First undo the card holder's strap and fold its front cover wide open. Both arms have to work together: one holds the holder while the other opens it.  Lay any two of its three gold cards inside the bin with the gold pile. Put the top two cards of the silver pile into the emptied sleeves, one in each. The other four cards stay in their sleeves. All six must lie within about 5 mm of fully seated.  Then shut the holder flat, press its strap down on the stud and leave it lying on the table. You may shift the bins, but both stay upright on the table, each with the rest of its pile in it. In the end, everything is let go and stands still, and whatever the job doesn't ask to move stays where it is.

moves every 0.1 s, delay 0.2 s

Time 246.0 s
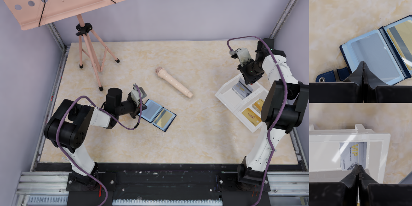C561 R601725395486593534580490559001 L484733371577544545551498414000

R498503497 L497503500
R499501499 L497503501
L497503501
L497503500
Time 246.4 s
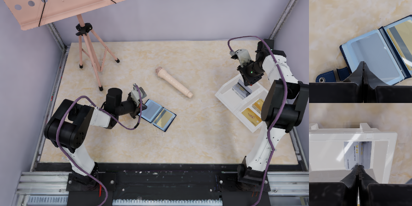C561 R601726394484593532581493559001 L484733371577544545551498414000

L497503501
L497503501
R500501500500500500514 L497503500
R500501500500500500509 L497503500
R500502499501500498508 L497503500
R499504499503500496500 L497503501
R499505499504500494500 L497503500
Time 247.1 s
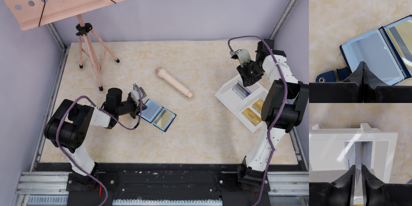C561 R601726394484593532581494558010 L484733371577544545551498414000

R500500500500500500500 L497503501
R500500500500500500500 L497503500
R500495503 L497503500
R497501500 L497503501
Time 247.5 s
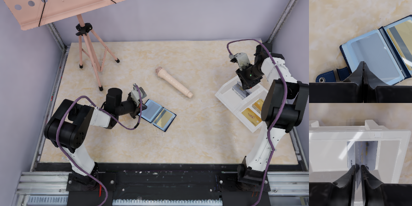C561 R601729393484594531581495558010 L484733371577544545551498414000

R497502499 L497503500
R497502499 L497503500
R498502499 L497503501
R499502498 L497503501
R500502498 L497503500
R500502499 L497503501
L497503500
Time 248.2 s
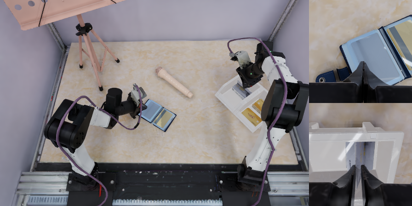C561 R600729392484594530581495558010 L484733371577544545551498414000

L497503500
L497503500
L497503501
R500499501504500495500 L497503501
R499498500508500490500 L497503501
R499496500512500486500 L497503500
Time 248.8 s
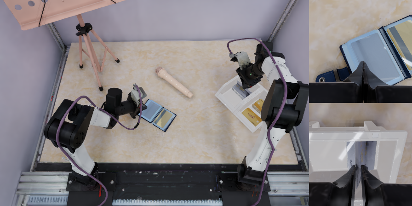C561 R600730392484594530581495558010 L484733371577544545551498414000

R500487505515500482500 L497503501
R502486508516501481500 L497503501
R505485512518501480500 L497503501
R507485513515502485500 L497503500
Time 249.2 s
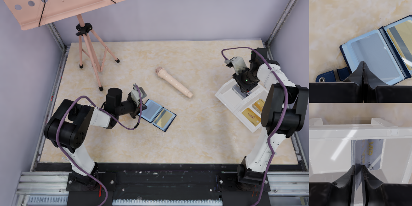C561 R598732389493593536579482559011 L484733371577544545551498414000

R508484514512502489500 L497503500
R508483515509502493500 L497503500
R507485512507502494500 L497503501
R505487508506501496500 L497503501
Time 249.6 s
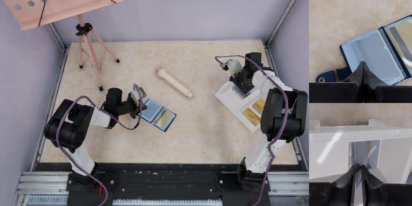C561 R599731390502590544576471557011 L484733371577544545551498414000

R504488507505501496490 L497503500
R502489506505501497490 L497503501
R501491504503500498500 L497503500
R500495502 L497503501
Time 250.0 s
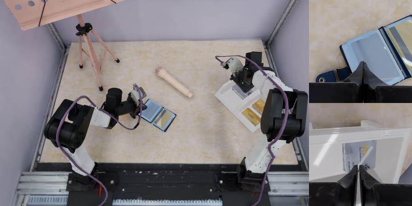C561 R600729392505588547576466555000 L484733371577544545551498414000

L497503501
L497503500
L497503500
L497503501
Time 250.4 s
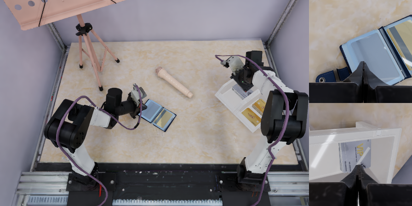C561 R600728392506587549576465555000 L484733371577544545551498414000

L497503500
L497503500
L497503501
L497503501
L497503501
L497503501
L497503501
L497503500
L497503501
L497503500
L497503500
R501510500496499504528 L497503501
R502517500493498509528 L497503501
R502518501493498509524 L497503500
R502521499492498510530 L497503501
R502520497492497510528 L497503500
R500517498493497510520 L497503500
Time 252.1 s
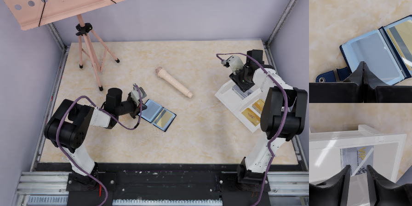C561 R600732393500590544577472557037 L484733371577544545551498414000

R500516499494497510500 L497503501
R499512497495498508500 L497503500
R498508497497498506500 L497503500
R498505498498498504500 L497503501
